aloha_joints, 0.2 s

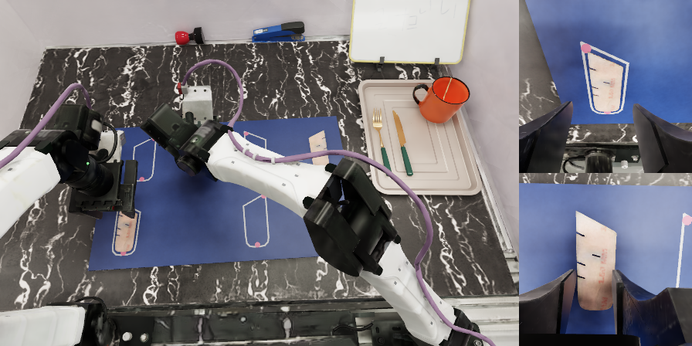R joints 56 141 122 -37 31 42, 386 143 48, 70 11 -70, 9 -99 -5, 38. L joints -1 82 54 -52 -1 -4, 231 301 64, 16 1 -99, 5 -100 0, 60. Camera 2 -1 702, 44 2 -90, 2 -100 -1
[-0.018, 1.439, 0.941, -0.901, -0.017, -0.075, 0.66, 0.977, 2.465, 2.138, -0.643, 0.550, 0.730, 0.42]

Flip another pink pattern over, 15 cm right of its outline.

[-0.018, 1.442, 0.940, -0.907, -0.015, -0.077, 0.66, 0.986, 2.497, 2.111, -0.638, 0.592, 0.734, 0.37]
